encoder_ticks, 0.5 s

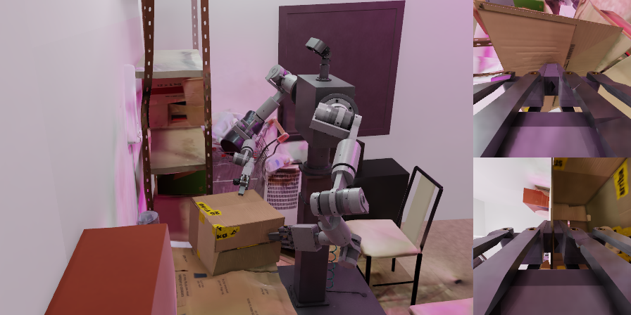R joints 130 -78 -153 -81 27 -3 98, 321 138 286, 26 96 -5, 12 -8 -99, 2. L joints 71 29 36 -105 99 81 -46, 221 367 207, 64 -69 -34, -17 30 -94, 0. Camera 514 1774 1060, -10 -93 -34, -99 11 0
3532,1157,310,1122,2352,2016,3162,2,2859,2379,2457,850,3175,2967,1528,0

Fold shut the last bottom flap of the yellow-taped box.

3531,1155,308,1122,2351,2018,3160,0,2908,2284,2492,826,3271,3027,1505,0
